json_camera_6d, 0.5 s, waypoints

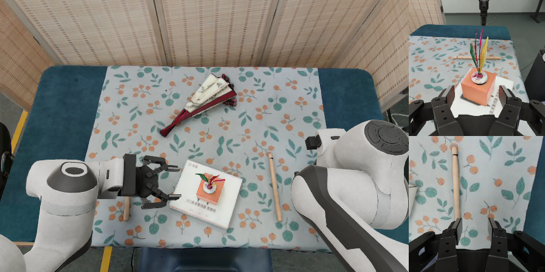R 299 132 696, 1 40 92, 100 -5 1, 38. L -79 129 678, 87 12 48, 8 92 -38, 65. Camera 864, -1 -40 -92
{"right": {"position": [0.299, 0.132, 0.696], "rotation": [-0.048, -0.914, 0.402, 0.999, -0.049, 0.008], "gripper": 0.038}, "left": {"position": [-0.079, 0.129, 0.678], "rotation": [0.489, -0.370, -0.790, 0.082, 0.921, -0.381], "gripper": 0.065}}

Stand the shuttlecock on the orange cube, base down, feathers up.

{"right": {"position": [0.299, 0.132, 0.696], "rotation": [-0.048, -0.914, 0.403, 0.999, -0.049, 0.008], "gripper": 0.038}, "left": {"position": [-0.080, 0.132, 0.669], "rotation": [0.488, -0.383, -0.784, 0.076, 0.914, -0.399], "gripper": 0.065}}
